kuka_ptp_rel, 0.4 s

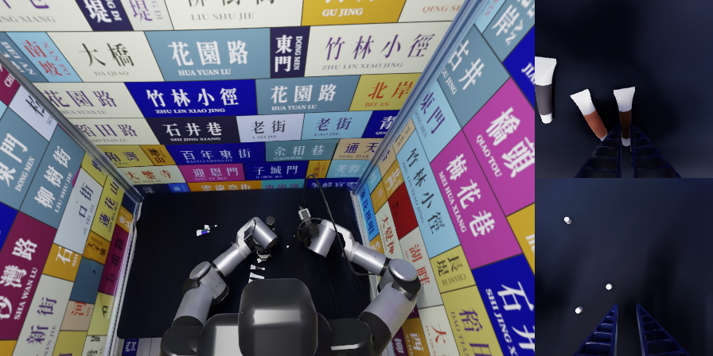R joints -53 -58 56 -106 -49 63 -46, 449 -181 103, 45 15 -88, 31 -95 -1, 22. L joints -56 9 -42 -61 39 87 -49, 387 0 14, 1 0 -100, 100 0 1, 11. Camera 45 -12 1314, 49 -1 -87, -3 -100 -1

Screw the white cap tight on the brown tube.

R: PTP_REL {A1 0.11, A2 0.01, A3 -0.13, A4 0.07, A5 0.02, A6 0.05, A7 -0.18}
R: GRIP(22.3)
L: PTP_REL {A1 0.09, A2 0.03, A3 -0.20, A4 -0.17, A5 0.11, A6 -0.05, A7 -0.20}
L: GRIP(9.0)
